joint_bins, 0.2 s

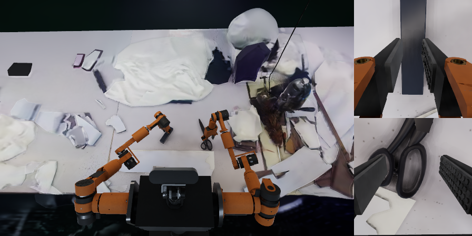R joints 145 -87 -111 -55 20 108 -8, 527 -228 51, 0 -1 -100, 41 -91 1, 58. L joints -129 -101 141 -62 -20 86 -20, 592 91 66, 16 -9 -98, -51 -86 0, 21. Camera -143 -28 1472, 52 2 -85, 0 -100 -2

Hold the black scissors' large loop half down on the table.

128 129 128 127 129 128 124 254 128 128 128 128 128 128 128 81
